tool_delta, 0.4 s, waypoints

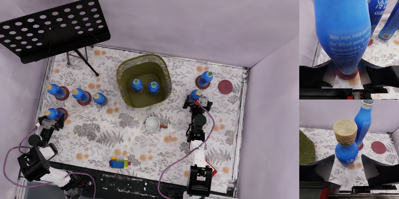R 251 1430 212, 9 26 96, 100 -2 -9, 86. L -505 1491 130, 35 9 93, 94 0 -35, 52. Camera 1547, 0 99 14, 100 0 0

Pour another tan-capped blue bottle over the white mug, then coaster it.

R516498518500509502488 L488501500501498496460
